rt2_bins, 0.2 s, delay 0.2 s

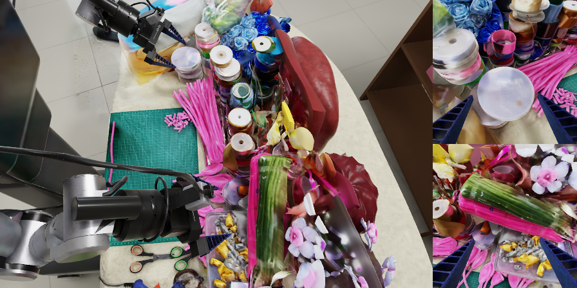R 445 -215 231, 81 14 -57, 17 -99 0, 103. L 352 330 139, 81 -30 -50, -35 -94 0, 102. Camera 435 -368 886, 2 44 -90, 100 -7 -2

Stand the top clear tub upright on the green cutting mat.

0 128 128 128 128 128 128 0 131 127 126 128 128 128 1
